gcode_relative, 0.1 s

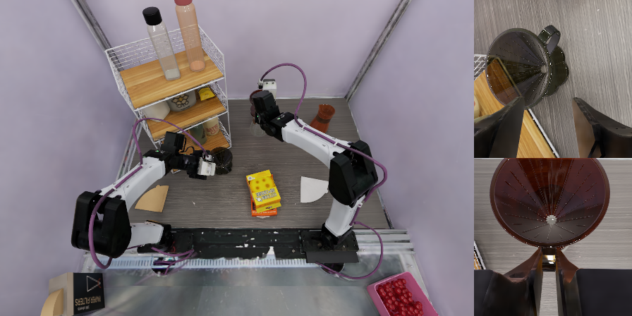R 472 -76 202, 88 0 -47, 0 -100 1, 13. L 275 146 114, 19 -74 -64, -89 14 -42, 50. Camera -112 15 855, 49 2 -87, -1 -100 -3

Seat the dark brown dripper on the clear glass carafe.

T1 G91 G1 X0.1 Y0.0 Z-2.3 A0.0 B0.0 C0.0 S0.0
T2 G91 G1 X0.0 Y0.0 Z0.0 A0.0 B0.0 C0.0 S49.7
